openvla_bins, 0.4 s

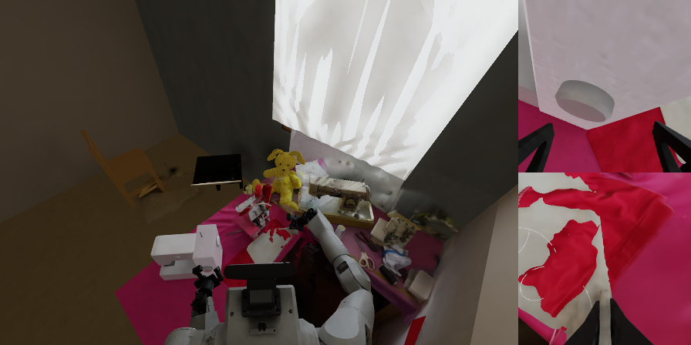R 211 367 1444, -57 52 64, 13 -71 69, 9. L -249 524 1127, -4 -17 99, 85 -52 -6, 90. Camera 1321, -2 -70 -71

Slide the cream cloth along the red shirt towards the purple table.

128 128 128 128 128 128 86 128 128 128 128 128 128 253
